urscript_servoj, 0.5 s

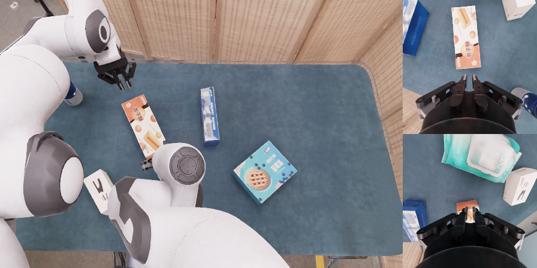R joints 37 19 9 -134 42 177 110, 446 141 109, 24 35 -91, -49 85 20, 14. L joints 6 49 1 -71 -7 107 115, 692 314 107, -22 -13 -97, -49 87 0, 14. Camera 262 -13 864, 35 5 -94, 13 -99 0
servoj([0.6497, 0.3357, 0.1508, -2.3462, 0.7369, 3.0943, 1.9225]) # right
rq_move(213) # right
servoj([0.1060, 0.8592, 0.0257, -1.2395, -0.1218, 1.8613, 2.0136]) # left
rq_move(212) # left

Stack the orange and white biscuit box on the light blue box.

servoj([0.6534, 0.3474, 0.1484, -2.3396, 0.7273, 3.1085, 1.9346]) # right
servoj([0.1005, 0.8546, 0.0317, -1.2430, -0.1260, 1.8618, 2.0134]) # left
